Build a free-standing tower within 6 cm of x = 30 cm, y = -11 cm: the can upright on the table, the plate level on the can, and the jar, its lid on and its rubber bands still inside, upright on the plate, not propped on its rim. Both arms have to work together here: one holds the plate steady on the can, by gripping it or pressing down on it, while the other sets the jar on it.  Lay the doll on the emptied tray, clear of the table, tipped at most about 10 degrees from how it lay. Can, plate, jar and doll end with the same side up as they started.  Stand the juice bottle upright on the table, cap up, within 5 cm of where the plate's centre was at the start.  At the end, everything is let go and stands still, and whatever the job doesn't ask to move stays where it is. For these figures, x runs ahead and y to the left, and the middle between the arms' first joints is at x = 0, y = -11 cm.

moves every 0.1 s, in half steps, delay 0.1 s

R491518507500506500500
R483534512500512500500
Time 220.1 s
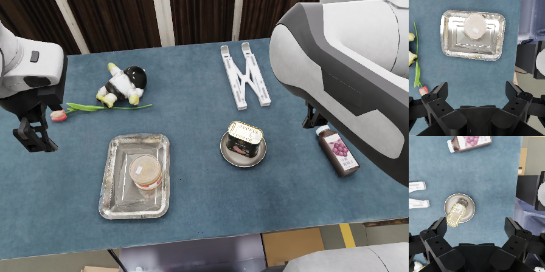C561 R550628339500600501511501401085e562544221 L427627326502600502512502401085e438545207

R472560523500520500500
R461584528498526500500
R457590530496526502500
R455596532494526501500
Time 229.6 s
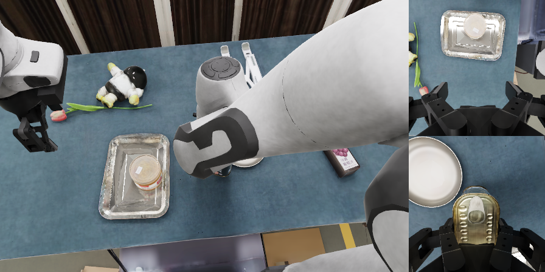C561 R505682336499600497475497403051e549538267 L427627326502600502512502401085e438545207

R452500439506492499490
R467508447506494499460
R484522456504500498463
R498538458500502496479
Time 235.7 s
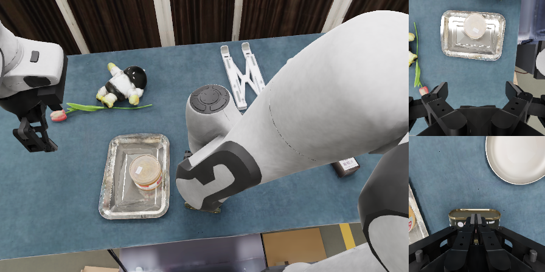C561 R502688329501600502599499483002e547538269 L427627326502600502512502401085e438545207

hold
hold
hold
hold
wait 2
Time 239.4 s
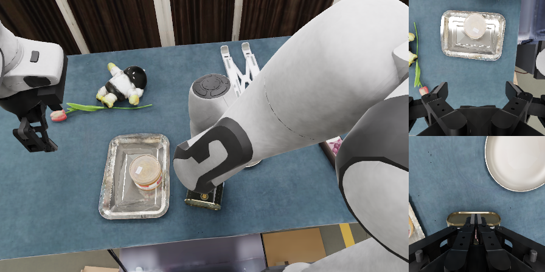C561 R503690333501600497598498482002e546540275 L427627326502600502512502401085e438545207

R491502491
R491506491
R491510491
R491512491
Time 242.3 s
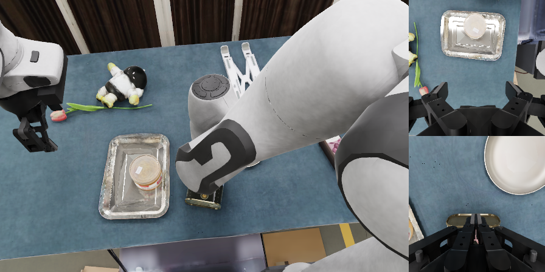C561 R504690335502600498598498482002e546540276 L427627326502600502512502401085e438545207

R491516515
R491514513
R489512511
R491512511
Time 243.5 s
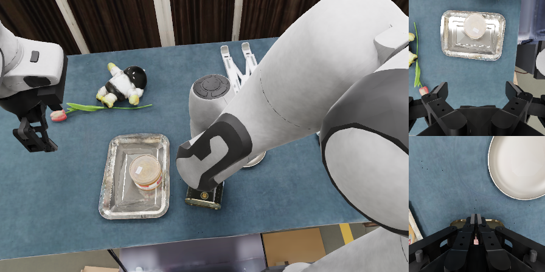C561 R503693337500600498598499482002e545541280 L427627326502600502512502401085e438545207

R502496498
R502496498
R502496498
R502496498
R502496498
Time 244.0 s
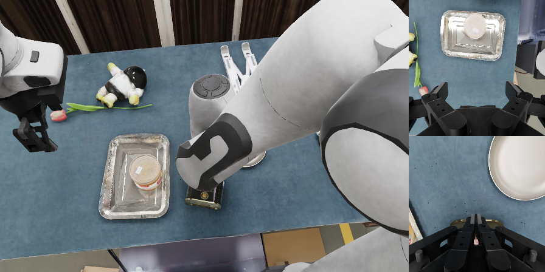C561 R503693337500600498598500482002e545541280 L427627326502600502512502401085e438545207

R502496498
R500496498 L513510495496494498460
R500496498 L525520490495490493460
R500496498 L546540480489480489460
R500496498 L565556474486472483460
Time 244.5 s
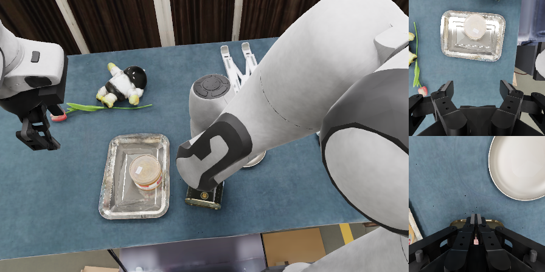C561 R503693337500600498598500482002e545541280 L428628326503600501514501401062e438545207

R500496498 L558552478487476487460
R500496498 L562556478485474485460
R500496498 L568558478486472483472
R502496498 L566556482485472485486
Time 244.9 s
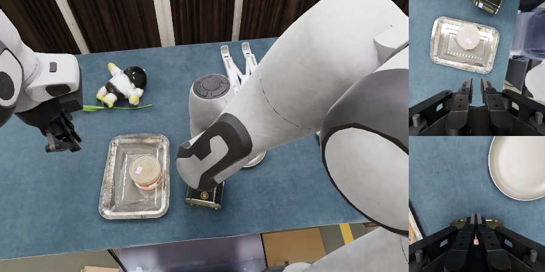C561 R503693337500600498598500483002e545541280 L436635322510599496526493404008e438544208

R502496498 L570560481485470485500
R502498498 L574564481486468483500
R502498496 L568560482487472485500
R502502496494500501499 L570564481486470483500
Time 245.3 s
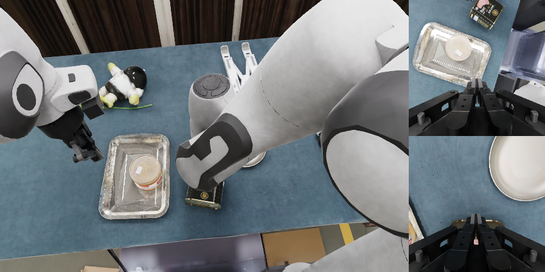C561 R503692337500600499598500483002e546541280 L445642318520598490539483409001e438543210

R502502496490500501499 L572566479486468483499
R502504498488500503499 L566560482485470485499
R500504502480500504499 L568562480485470485499
R497506508473500505499 L572564479483468484499
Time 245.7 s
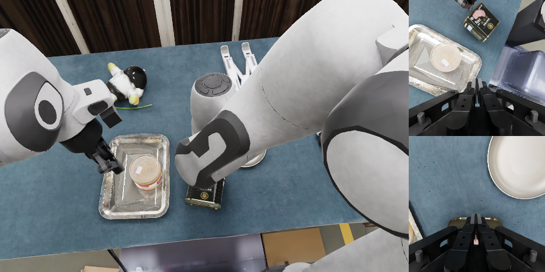C561 R503692336500600495599500483002e546541280 L455650315530595487549473417001e437542213

R495506512471502505499 L566560480485470485499
R492512515467502507499 L568564478485470487499
R489520513461502510499 L571566477483468484499
R485528513461502510499 L564560478485472487499
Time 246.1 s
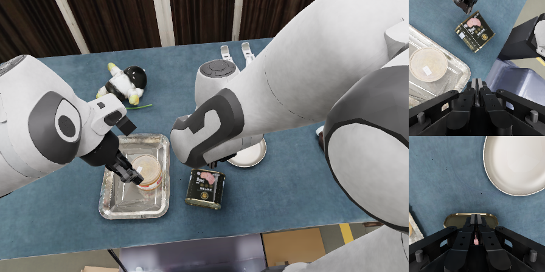C561 R505690336499598481599498483002e546542282 L466659311542590486559462429001e435540218

R481536514459502512499 L565564476483470486499
R477540514457502512499 L567566476483468486499
R477540512459502512499 L560562480485472489499
R477540512459502512499 L563566476483472488499
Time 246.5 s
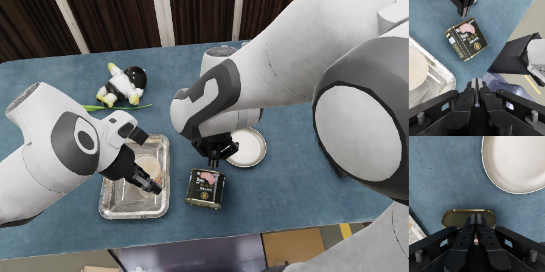C561 R506692336496593464599498484002e547544289 L475667307552585486564451441001e434538225

R477540512456502514499 L564568478483470486499
R477536512459502512499 L558564479485474489499
R477538514458504514499 L554574481485474489499
R479538514456504514499 L552578485483474488499
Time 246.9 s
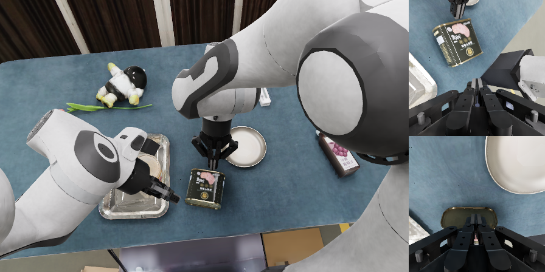C561 R505694335495587450599497485002e547549298 L484673305560579488568442454001e435537234

R481538512460504514499 L547576488485476489499
R481536512465504513499 L541574496487480493499
R481534512469504511499 L538566506489482493499
R481530510473504511499 L533558511490484495499
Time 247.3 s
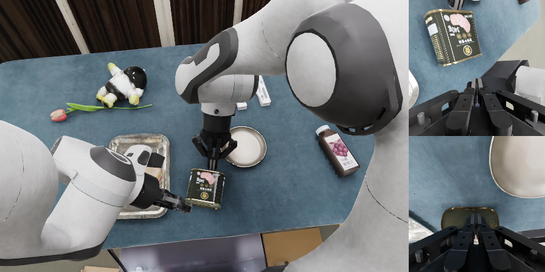C561 R505696335492576436599498485002e547556307 L490683302568573492568434469001e439537249

R481526510477504510499 L529550511492488495499
R483524510479506510499 L527542511492490497499
R485522511485506509499 L521530508496494498499
R485520511485506509499 L521526508496496498499
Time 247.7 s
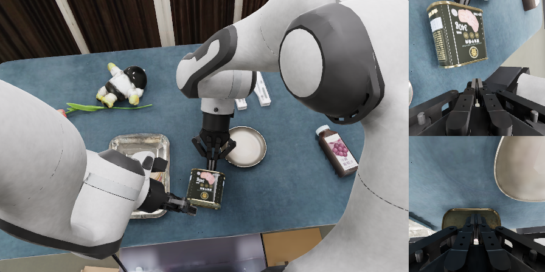C561 R504697335492571431599498486002e547559312 L493688302569572493568431475001e442538259

R485518509487504509499 L522522506498496496499
R485518509487504509499 L522524506498494496499
R487520509487504509499 L524524504496494496499
R487520509485506509499 L524526504496496496499
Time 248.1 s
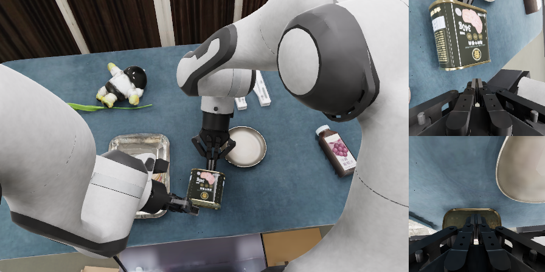C561 R504698335491569429599498486002e547561313 L494690303570571495568430478001e444539263

R487520509487506509499 L522522504
R487520509489506509499 L518518506
R487520509491506507499 L516514506
R487518509491506507499 L514510505
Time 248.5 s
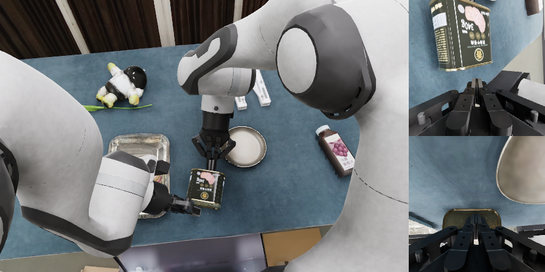C561 R504698336491568427599498486002e548563315 L495692302571570494568429480001e445540266

R489516507491504507499 L514508505
R492514503493502505499 L514508503
R492510501 L512508503
R492504497 L508508501
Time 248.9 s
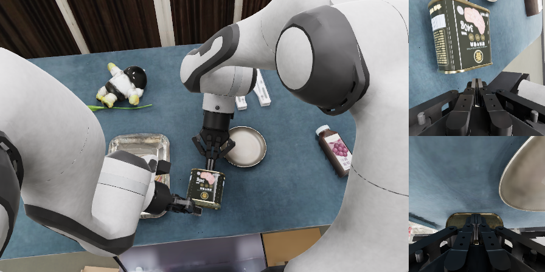C561 R504700337487565425599500484002e548565317 L496692303572570495568429480001e446540267

R494496497 L504506500
R498492498
R502492498
R504494498
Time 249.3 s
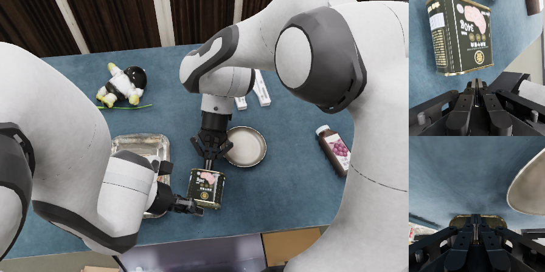C561 R502701337487564424599501484002e549567319 L497694303572570494567429480001e446541269

R506494499 L500496500
R506494499 L500496500
R506494499 L498496500
R504494496 L498496500
R504494496 L498496500
R504496496 L498496500
R505498494 L498496500
R505500494 L498496500
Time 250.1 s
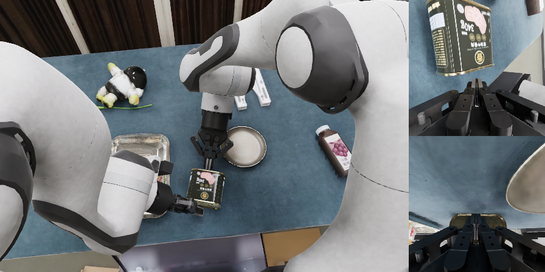C561 R502700337487564424599501484002e549566318 L497694303572570494567429480001e447541269

R502502496 L498496500
L498496500
L498496500
L498496500
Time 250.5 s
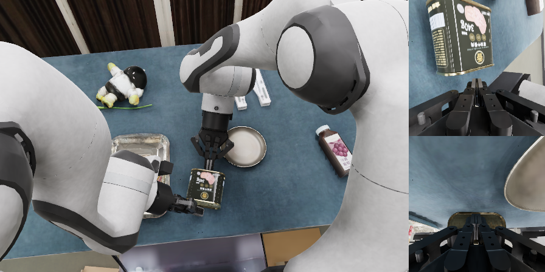C561 R503700336487564424599501484002e549566318 L497694303572570494567429480001e447541269

L498496500
L498496500
L498496500
L498496500
L498496500
L498496500
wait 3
L498500496
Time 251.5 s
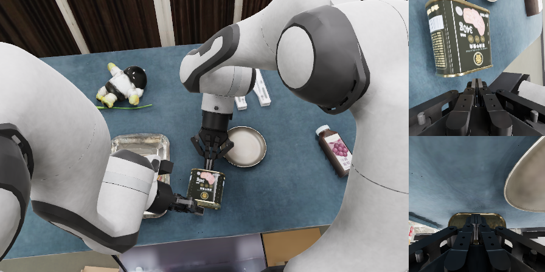C561 R503700337487564425599501483002e549566318 L497693303572569495567429480001e446541269

hold
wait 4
R500506496 L501500508
R501510492 L503500514
R499512488 L504500520
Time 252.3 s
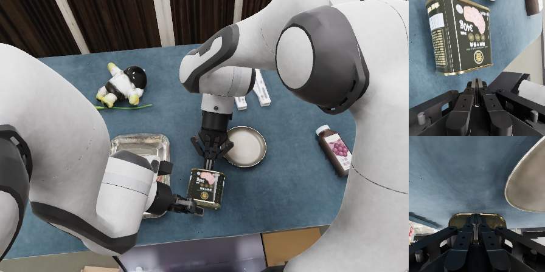C561 R502700336487565425599501484002e548566318 L496693303572569495567429480001e446541268

R499512486 L505500529
R500510484 L505500533
R498508484 L505502535
R497504486 L503504532
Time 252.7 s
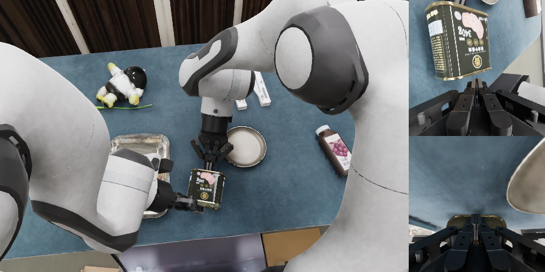C561 R502701335488565425599500484002e548566318 L497692305572569496567429479001e446541268

R498502484 L501504528
R497502486 L501502526
R497500488 L501498528
R497500488 L503494532
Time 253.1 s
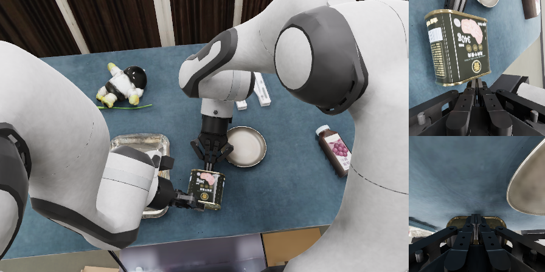C561 R502702335488565425599500484002e548566318 L497692306572569495567429479001e446541268

R497500488 L503490534
R497500490 L505486537
R497500490 L504482541
R497500490 L504478543
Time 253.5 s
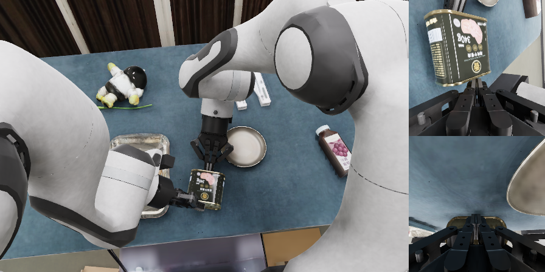C561 R502702335488565425599500484002e548566318 L497692306572569493567429480001e446541268

R497500492 L504476547
R497500492 L505476549
R497500492 L505476551
R497500492 L505476553
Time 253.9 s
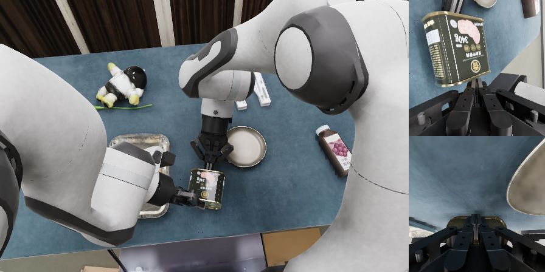C561 R502702335488565425599500484002e548566318 L498690307571570492567429480001e445540266

R499500494 L505474555
R499500494 L504474559502494498499
R499500494 L506474561502494498499
R498500496 L506476563504494498499
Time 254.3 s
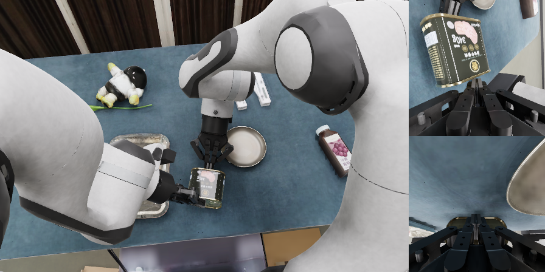C561 R502702335488565425599500484002e548566318 L498688307571570492567429480001e445539265

R498500496 L506476565504494498499
R498500496 L506476567504494498499
L505476571504494498499
R498500498 L505478573504494498499
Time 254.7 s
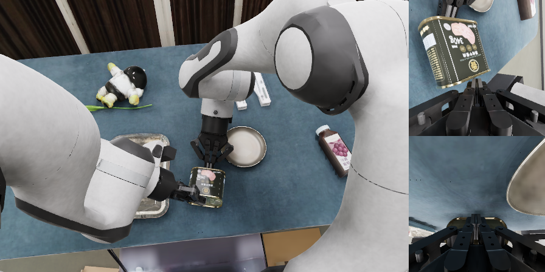C561 R502702335488565425599500484002e548566318 L498686308571570492567429480001e444539263

L505478575504494498499
L503484573504494500499
L501488570504494500499
L499492568504494500499
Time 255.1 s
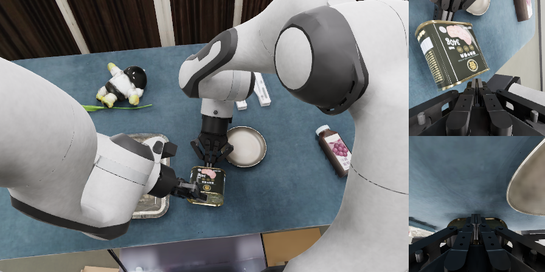C561 R502702335488565425599500484002e548566318 L499684309572569491566428480001e443539262

L500494566504492500499
L498496564504492502499
L498496564504492502499
L498496564504492502499
L498496564504492502499
L498496564504494502499
L498498564504494502499
L498498562504494502499
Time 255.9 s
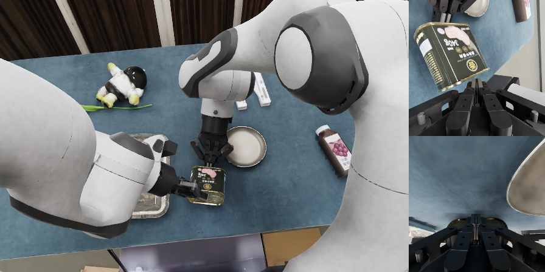C561 R502702335488565425599500484002e548566318 L500684310572569491566428479001e443538261

L496498562504492502499
L496498562504492502499
L496498562504492502499
L496498562504492502499
R500500500500500500499 L500500500500500500499
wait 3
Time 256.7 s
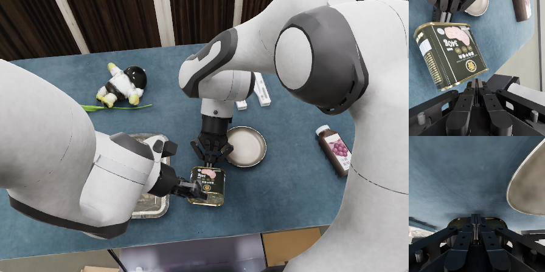C561 R502702335488565425599500484002e548566318 L499684310572569491566428480001e443538261

L501498506
L503498506
L503498506
L503496510
L505496515
L504496520
L506496525
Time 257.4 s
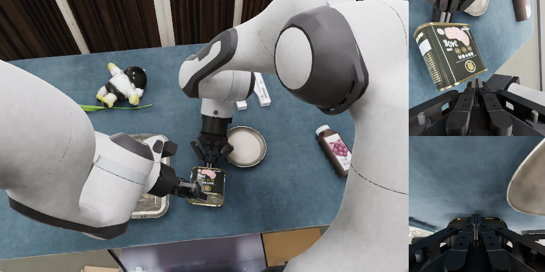C561 R502702335488565425599500484002e548566318 L499683310572569491566428479001e443538261

R500500502 L505494529
R500500502 L505492531
R500500504 L503490532
R502500504 L503490536
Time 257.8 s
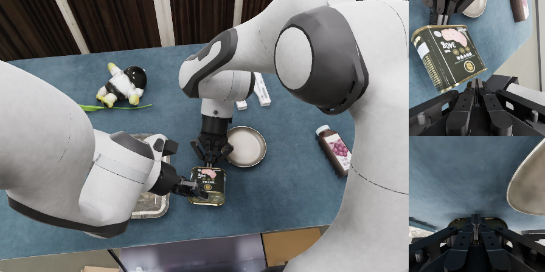C561 R502702335488565425599500484002e548566318 L500682310573568491565428478001e443538260

R501500506 L501490536
R501500506 L500492538
R501500508 L498494538
R501500510 L499496536
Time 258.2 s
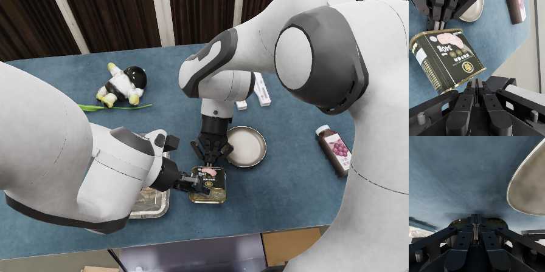C561 R502702335488565425599500484002e548566318 L501680312573568491565427478001e443538260

R501500510 L497498536
R503500512 L497500536
R503500512 L495502536
R503500514 L495502536
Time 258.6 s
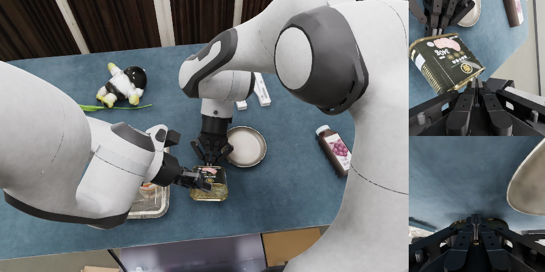C561 R502702335488565425599500484002e548566318 L502678315573567492565427478001e442538259

R502500516 L493504533
R502500516 L493506533498498504499
R502500518 L493508531495498506499
R504500520 L491508529495498506499
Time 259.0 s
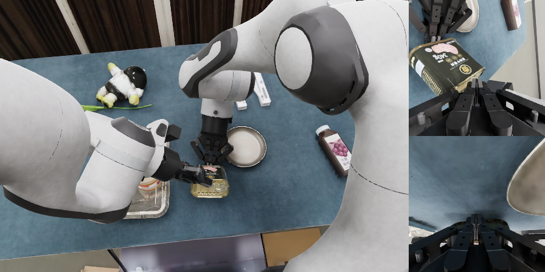C561 R502702335488565425599500484002e548566318 L503677317574567492564427478001e442538259

R504500522 L491510529495498506499
R504500524 L491510527495500506499
R504500524 L492514523495500506499
R504500524 L492514521
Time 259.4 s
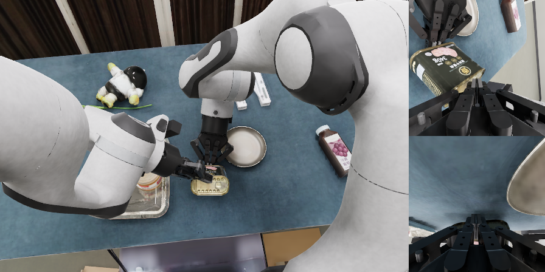C561 R502702335488565425599500484002e548566318 L503676320573568492565427478001e442538259

R504500524 L492518515496500504499
R504500524 L493520507493500505499
R504500524 L493522505493500505499
R504500520 L494522503493500505499
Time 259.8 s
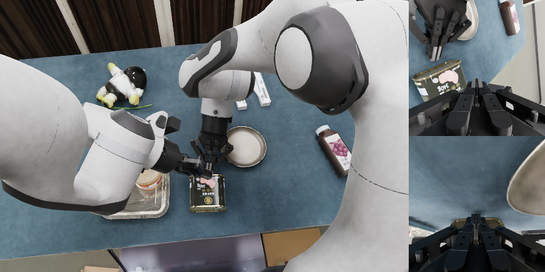C561 R502702335488565425599500484002e548566318 L502675321574567493565427478001e442538259

R505502515 L495522506496500504499
R505504509 L497520506
R504504502 L500518504
L502514502
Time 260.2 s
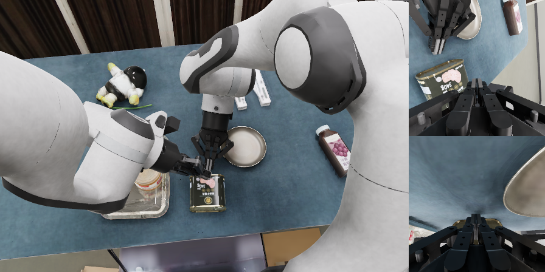C561 R503702338487565425599500484002e548567318 L501676322573568492566428479001e442538260

L502508500
hold
hold
L500496498
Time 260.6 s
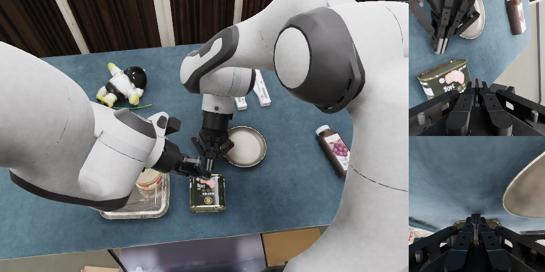C561 R503702338487565425599500484002e548567319 L502678322572569491566428480001e443539263

L500496498
L500496498
L500496498
L500496498
L500496498
L500496498
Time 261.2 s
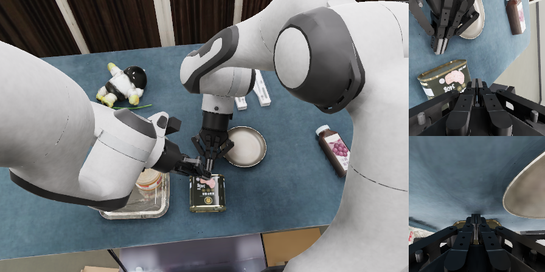C561 R503702338488565425599500484002e548567319 L502678322572569491566428480001e443539263

L500496498
L500498480500496500499
L500500460500490500499
R498498496500494500499 L501506432498484498499
R497498494500490500499 L499506407498478496499
R495498491500488500499 L497502407500480498499
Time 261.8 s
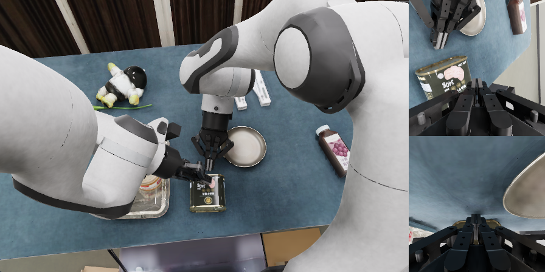C561 R503702338489565425599500485002e548567319 L502680318573568494567427483001e443539262

R491496487498482500499 L495508405500478498499
R490494483496476500499 L495512409500474498499
R487494489496478502499 L495510431502480498499
R485496492498482502499 L493518449502486498499
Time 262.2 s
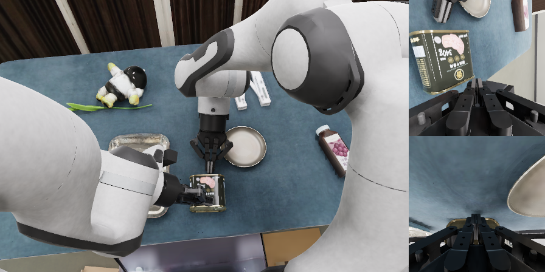C561 R503701335497565424600499495002e547567318 L503684303574567501567426492001e444538257

R484498498498484504499 L493520469502488498499
R488502497498488504499 L497526486502490498499
R490502495498492504499 L501536492500494498499
R491504493498496504499 L504544496
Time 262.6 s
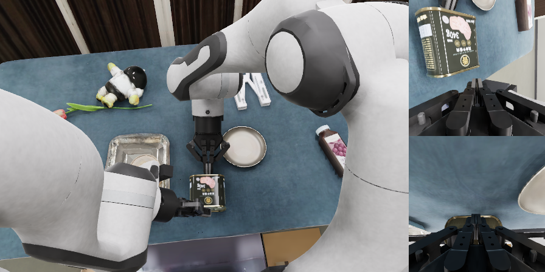C561 R502701334501565424600498500002e545567318 L501686301574567506568427493001e444538256

R493506489498496504499 L506548499
R493506489498498504499 L509540509496496498499
R493506489498498504499 L510530519496494496499
R493506491 L509520527498494496499
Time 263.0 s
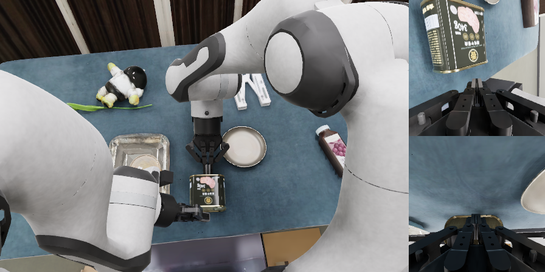C561 R502701333502565424600498501002e545567318 L501691299573568504568427493001e446539261

R493506493 L509514533498494496499
R492506495 L507512535498494496499
R492504495 L505512535498494496499
R490504495 L503512534498496496499
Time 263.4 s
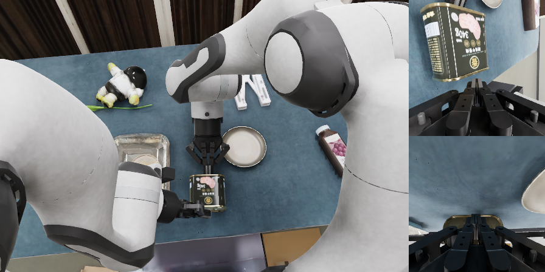C561 R502701332502564424600498501002e545567318 L502691302573568505568427493001e447540264

R491504493 L501512532
R490504495 L499512528
R492504495 L501510532
R492504495 L501506534496496496499
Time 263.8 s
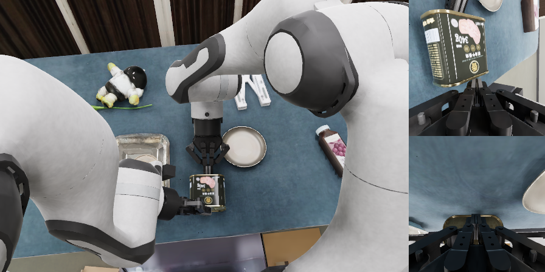C561 R502701332502564424600498501002e545567318 L502691303573568505568427492001e447540265

R492504495 L501504536496494496499
R492504495 L500500538496494496499
R492504495 L500496540496492496499
R492504497 L500492542496492496499
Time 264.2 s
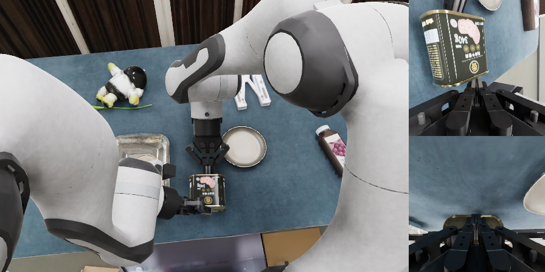C561 R502701332502565424600499502002e545567318 L502691303573568504568427492001e447540265

R494504497 L502488544498492496499
R494504497 L502486546498492496499
R496502498 L502482546498492496499
R496502500 L501478550500492496499
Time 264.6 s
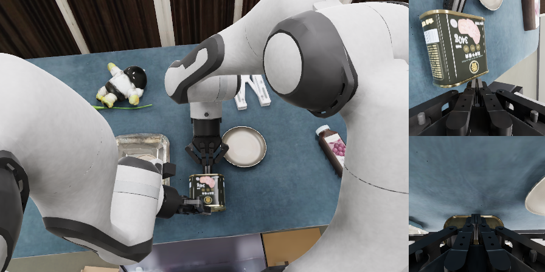C561 R502702332502565424600499503002e545567318 L501691303573568503568427492001e447540265

R496502500 L501476552500490496499
R496502500 L501476552502490496499
R496502500 L501476550502490496499
R496502500 L501476550502490496499
